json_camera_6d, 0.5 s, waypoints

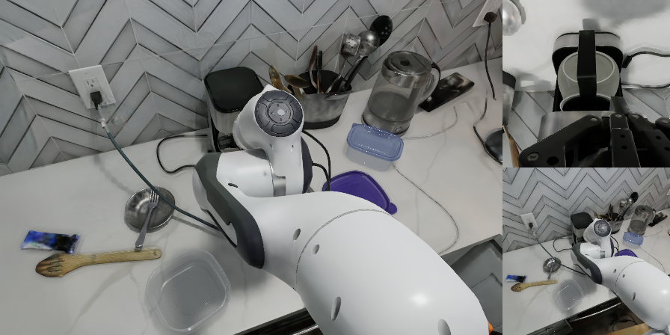R -22 -59 806, -18 5 98, -97 18 -19, 0. Camera 801, 1 -62 -78
{"arm": {"position": [-0.022, -0.059, 0.806], "rotation": [0.189, 0.982, -0.015, -0.965, 0.183, -0.186], "gripper": 0.000}}

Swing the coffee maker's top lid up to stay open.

{"arm": {"position": [-0.005, -0.083, 0.821], "rotation": [0.198, 0.968, 0.153, -0.951, 0.228, -0.207], "gripper": 0.000}}
